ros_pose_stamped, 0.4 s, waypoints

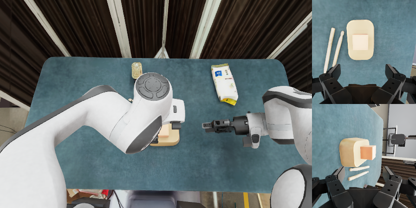R 417 -233 142, -7 91 -41, -2 41 91, 72. L 388 -17 222, 0 -1 -100, -100 -9 0, 85. Camera 234 -35 860, 35 3 -94, 9 -100 0
right_pose: {position: {x: 0.4174, y: -0.2333, z: 0.1419}, orientation: {x: 0.029, y: -0.839, z: -0.543, w: 0.023}}
right_gripper: {position: 0.0718}
left_pose: {position: {x: 0.3884, y: -0.0166, z: 0.2222}, orientation: {x: 0.737, y: -0.675, z: 0.000, w: 0.003}}
left_gripper: {position: 0.0847}

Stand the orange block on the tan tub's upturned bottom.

finished: true
